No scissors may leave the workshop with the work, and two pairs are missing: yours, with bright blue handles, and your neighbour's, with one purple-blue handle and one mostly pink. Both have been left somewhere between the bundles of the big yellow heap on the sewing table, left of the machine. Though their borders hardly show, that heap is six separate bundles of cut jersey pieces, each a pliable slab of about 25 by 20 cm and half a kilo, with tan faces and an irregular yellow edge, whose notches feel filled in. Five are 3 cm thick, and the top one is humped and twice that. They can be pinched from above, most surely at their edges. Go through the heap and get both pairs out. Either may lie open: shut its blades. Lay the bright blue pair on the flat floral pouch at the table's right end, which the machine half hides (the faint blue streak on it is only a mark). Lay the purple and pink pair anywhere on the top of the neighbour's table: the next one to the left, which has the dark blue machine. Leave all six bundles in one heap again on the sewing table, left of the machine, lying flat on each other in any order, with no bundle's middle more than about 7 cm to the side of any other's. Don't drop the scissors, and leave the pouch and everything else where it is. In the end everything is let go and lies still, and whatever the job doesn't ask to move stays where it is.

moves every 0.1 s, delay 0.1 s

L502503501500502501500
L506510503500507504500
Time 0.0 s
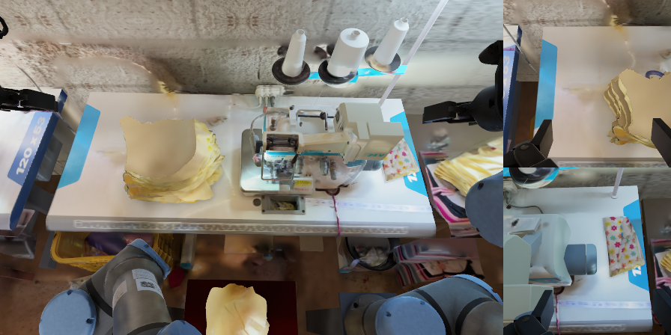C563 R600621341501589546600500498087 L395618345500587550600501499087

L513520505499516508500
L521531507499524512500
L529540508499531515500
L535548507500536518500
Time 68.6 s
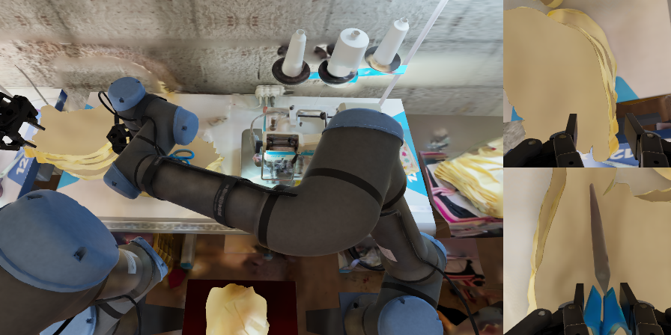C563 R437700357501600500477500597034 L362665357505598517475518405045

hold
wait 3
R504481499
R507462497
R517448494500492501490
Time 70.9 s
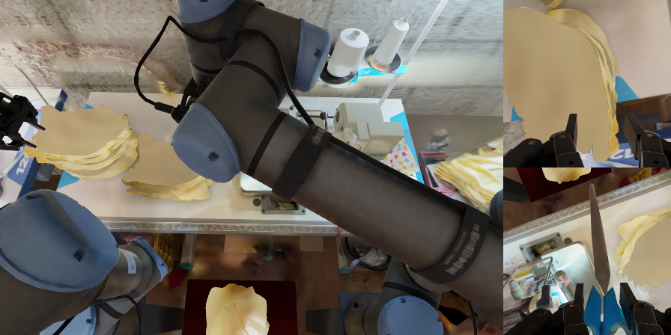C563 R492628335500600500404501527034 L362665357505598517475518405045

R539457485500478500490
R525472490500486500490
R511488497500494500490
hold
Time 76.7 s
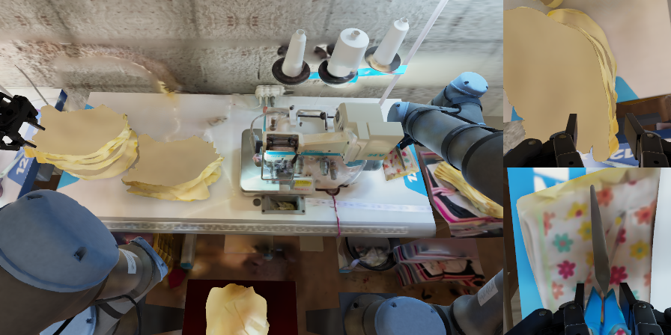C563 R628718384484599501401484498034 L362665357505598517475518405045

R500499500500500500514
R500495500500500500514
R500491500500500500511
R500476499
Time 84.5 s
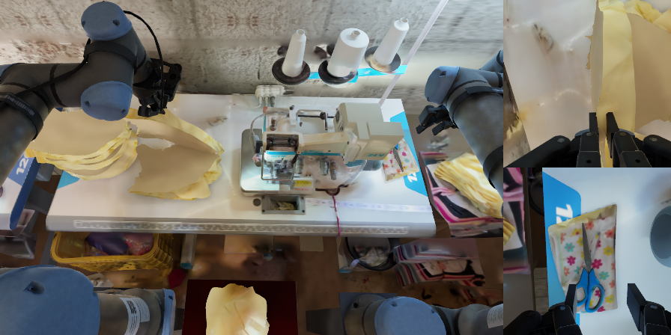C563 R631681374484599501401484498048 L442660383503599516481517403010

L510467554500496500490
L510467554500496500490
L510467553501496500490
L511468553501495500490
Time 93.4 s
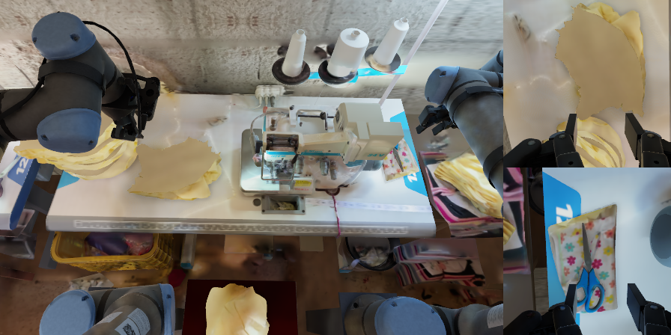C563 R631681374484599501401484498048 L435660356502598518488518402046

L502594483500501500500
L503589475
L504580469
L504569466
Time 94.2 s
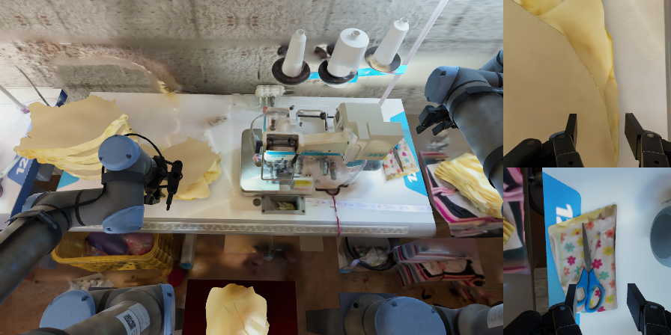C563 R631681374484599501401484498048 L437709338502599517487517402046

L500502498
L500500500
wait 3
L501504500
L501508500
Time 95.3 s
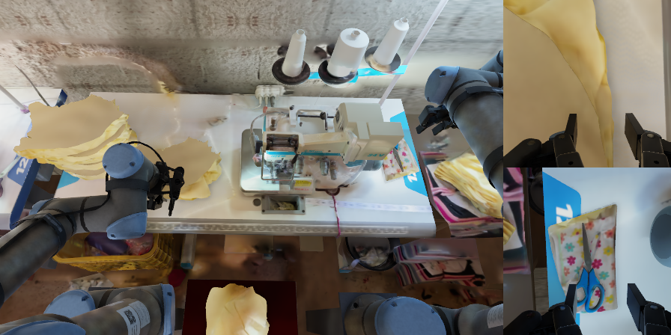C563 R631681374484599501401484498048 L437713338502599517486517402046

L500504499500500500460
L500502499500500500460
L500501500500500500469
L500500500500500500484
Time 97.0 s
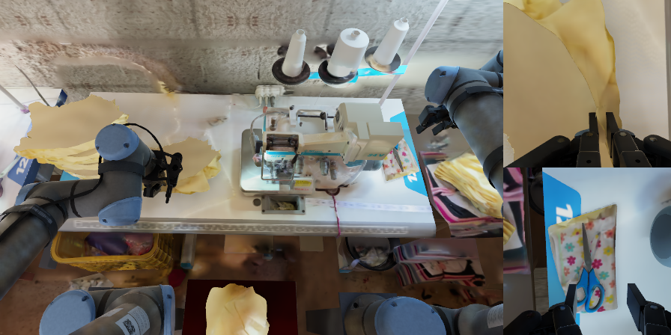C563 R631681374484599501401484498048 L438696345503599517486517402010

L506449544
L507458551500502500490
L508463554
L507464552500502500490
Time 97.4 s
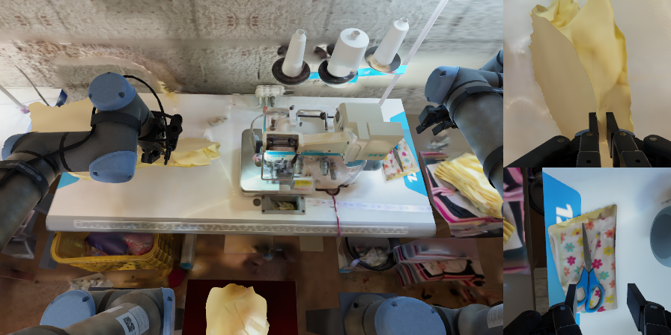C563 R631681374484599501401484498048 L441679362503598517484517403010

L506462548500502500490
L505461545500503500490
L505462546
L505461546500502500490
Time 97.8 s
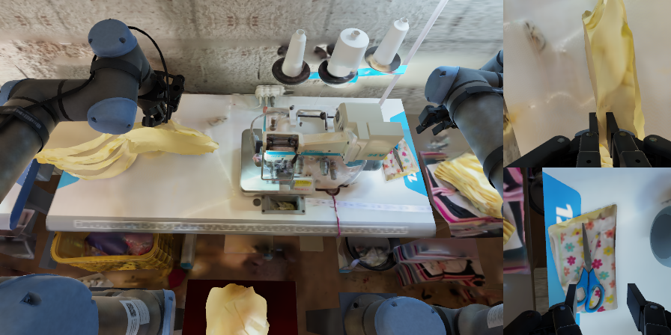C563 R631681374484599501401484498048 L442665379503599517482517403010

L505461546500502500490
L505461546
L505461545501502500490
L505461545501502500490
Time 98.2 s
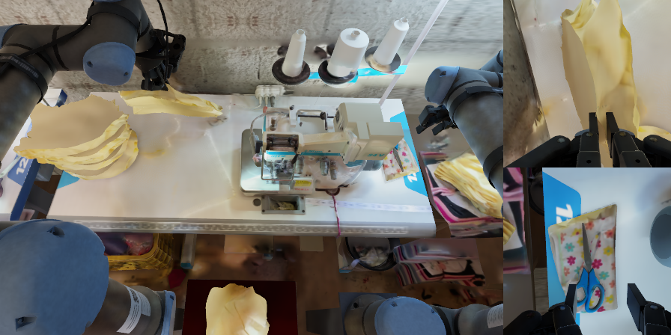C563 R631681374484599501401484498048 L444653394504599517480517404010

L505461545500503500490
L505462546
L505461546500502500490
L503476529
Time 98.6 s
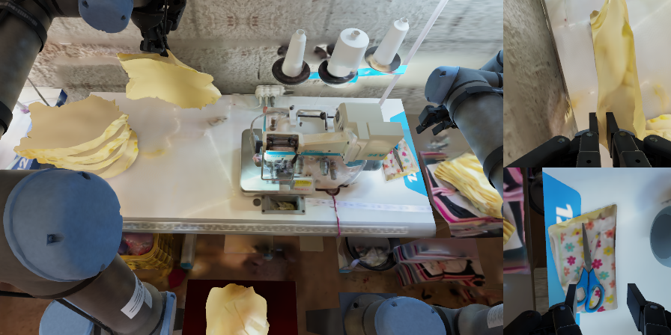C563 R631681374484599501401484498048 L446637413504598517477517404010

L501489512
hold
hold
hold
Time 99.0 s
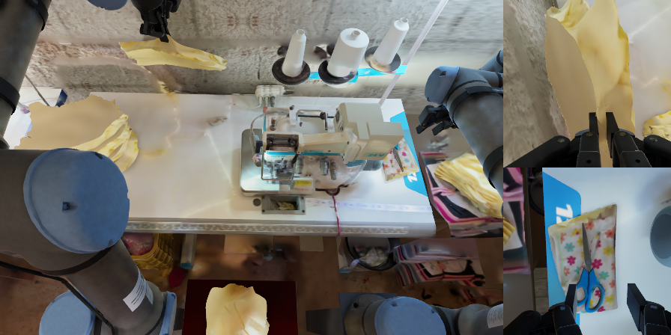C563 R631681374484599501401484498048 L446635416504598517477517404010

L484499506
L442499518
L386499529
L342501529
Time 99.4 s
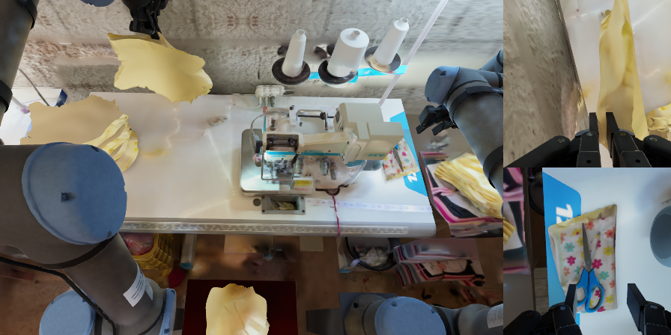C563 R631681374484599501401484498048 L428634421504598517477518404010

L389501516
L390501506
L395502498
L388501496
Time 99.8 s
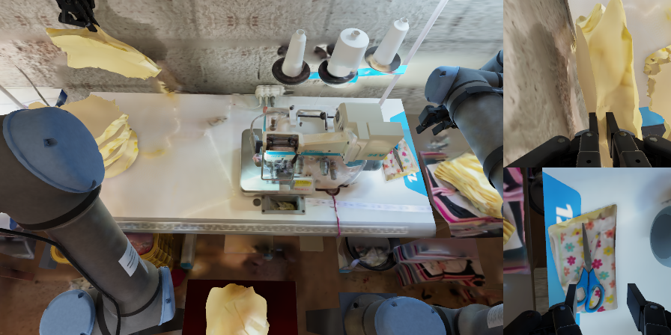C563 R631681374484599501401484498048 L381635424504598517477518404010

L449501496
L488501499
hold
hold
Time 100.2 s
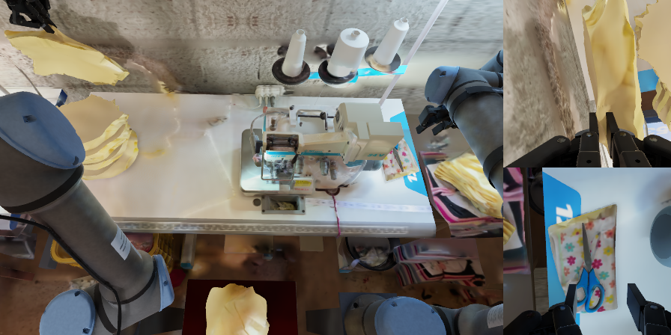C563 R631681374484599501401484498048 L369635423504598517477518404009

hold
L498500496
L493500483
L486499464
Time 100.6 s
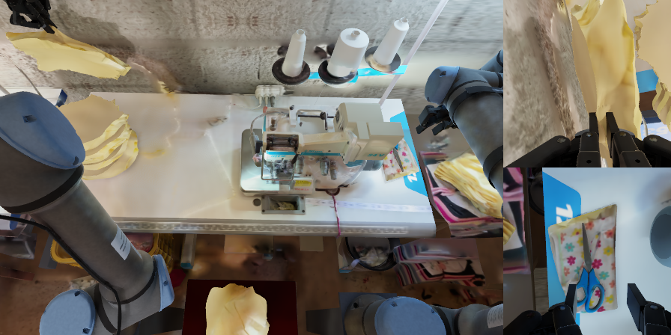C563 R631681374484599501401484498048 L368635422504599517477517404009

L482499445
L481502431
L484507421
L489512417
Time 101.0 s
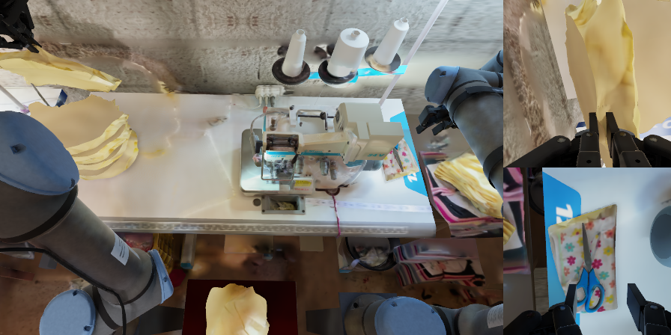C563 R631681374484599501401484498048 L362637399505598517477517404009

L495517417
L500521423
L504522435
L505519450
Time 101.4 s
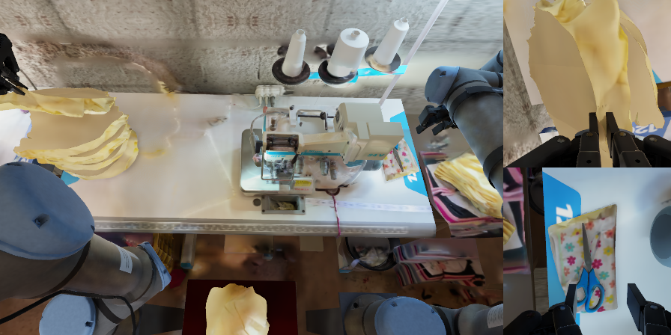C563 R631681374484599501401484498048 L361644370504598517477517404009

L504513469
L502506486
L501501497
hold
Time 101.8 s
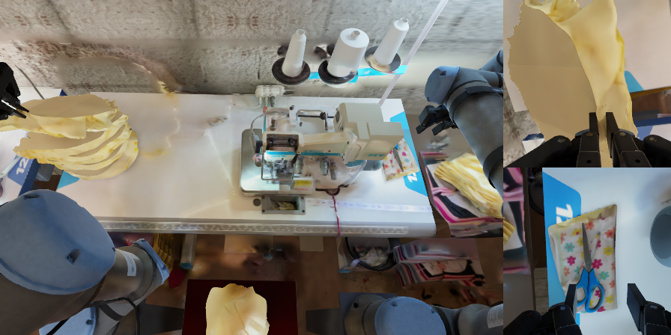C563 R631681374484599501401484498048 L363647363504598517477518404009

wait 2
L498515497
L496548489
L497577480
L500571479
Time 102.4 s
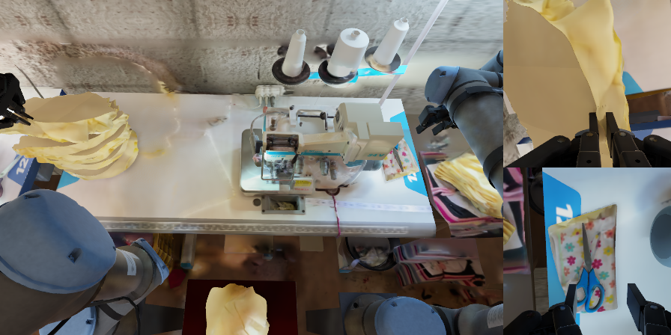C563 R631681374484599501401484498048 L362661359504598517477518404009

L501538488
L501511497
hold
hold
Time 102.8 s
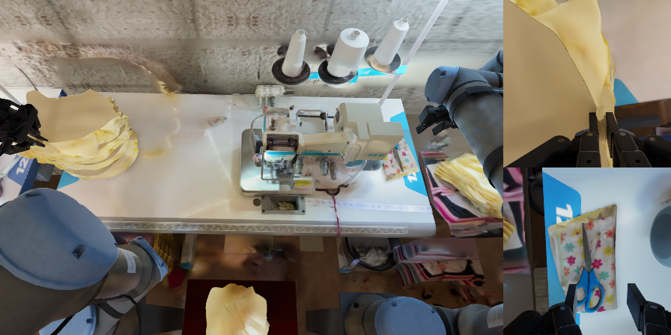C563 R631681374484599501401484498048 L362670356504598517477518404010

hold
L500500500499500500536
L500500500500500500536
L500496499500500500536
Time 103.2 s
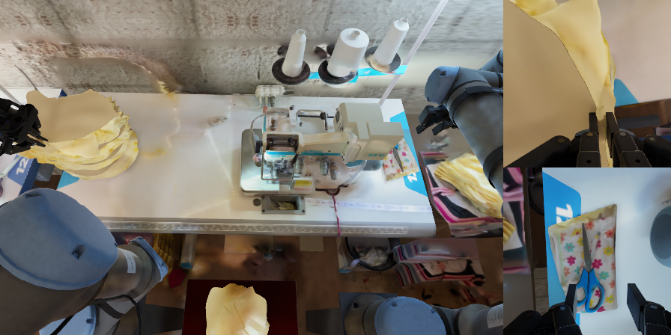C563 R631681374484599501401484498048 L362670357504599517477517404018

L500492499500500500527
L499476500500500500515
L497464502
L494453505
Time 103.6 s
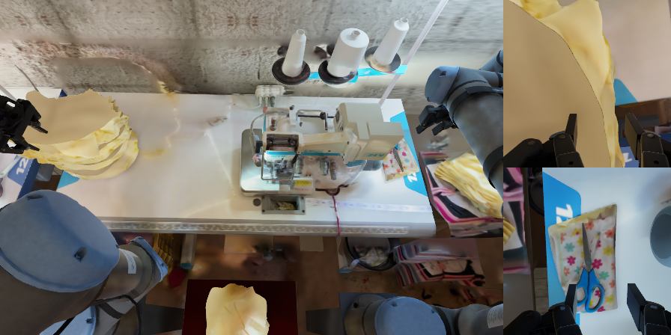C563 R631681374484599501401484498048 L362664357504598517477518404045

L492452506
L490450508
L489450508
L488449510
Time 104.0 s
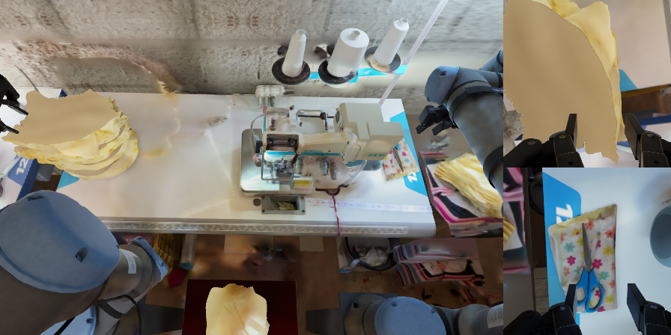C563 R631681374484599501401484498048 L359646359504598517477518404045

L488449509
L492468506
L496487502
hold
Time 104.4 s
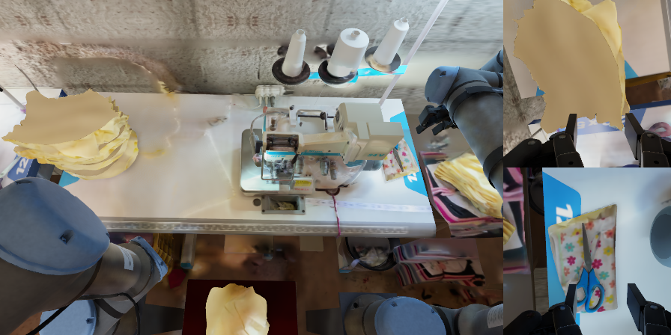C563 R631681374484599501401484498048 L356633362504598517477518404045

hold
hold
hold
hold
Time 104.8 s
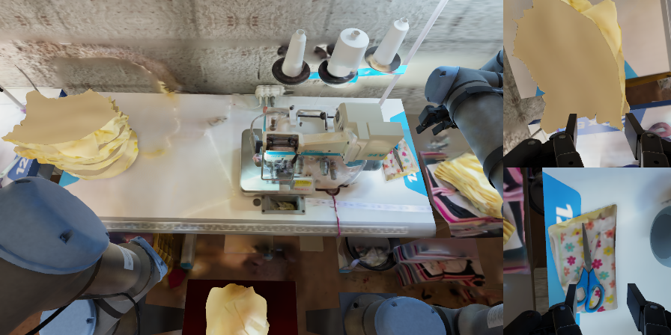C563 R631681374484599501401484498048 L356633362504598517477518404045

hold
hold
hold
hold
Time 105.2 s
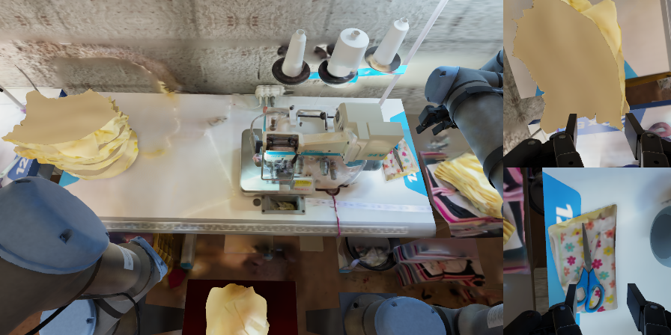C563 R631681374484599501401484498048 L356633362504598517477518404045

hold
hold
hold
hold
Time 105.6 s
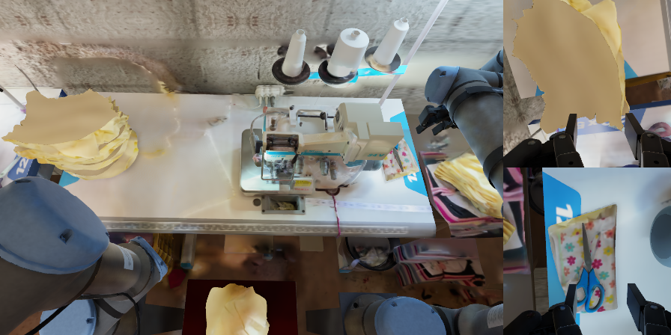C563 R631681374484599501401484498048 L356633362504598517477518404045

done
